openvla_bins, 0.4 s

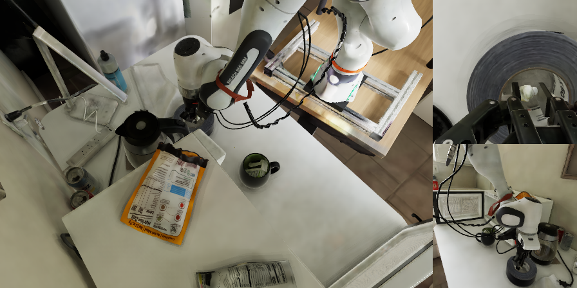R -73 -97 1028, 1 46 89, -60 71 -36, 26. Camera 922, 0 -45 -89

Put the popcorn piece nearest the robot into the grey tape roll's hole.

129 131 134 129 128 127 94
